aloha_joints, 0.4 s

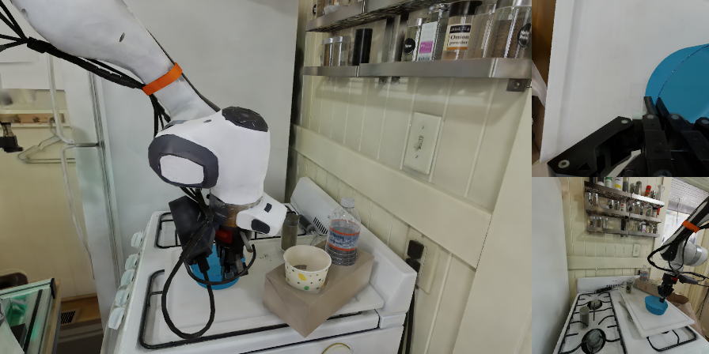R joints -13 0 -1 -146 23 141 -33, 435 -66 107, 1 25 -97, 1 97 25, 3. Camera 254 -556 501, 44 84 -32, 89 -46 5
[-0.219, 0.008, -0.022, -2.543, 0.399, 2.456, -0.567, 0.04]

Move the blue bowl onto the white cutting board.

[-0.220, 0.008, -0.023, -2.544, 0.399, 2.450, -0.568, 0.41]
